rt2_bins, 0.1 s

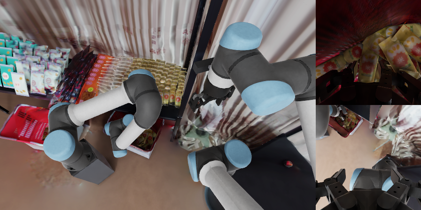R 108 -204 876, -3 -1 -100, 37 -93 0, 85. L 277 113 195, 19 -7 -98, -72 -69 -10, 40. Camera -193 -31 1397, 50 0 -87, 4 -100 2

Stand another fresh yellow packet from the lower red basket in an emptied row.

0 128 128 128 128 128 128 0 125 124 129 125 130 139 135
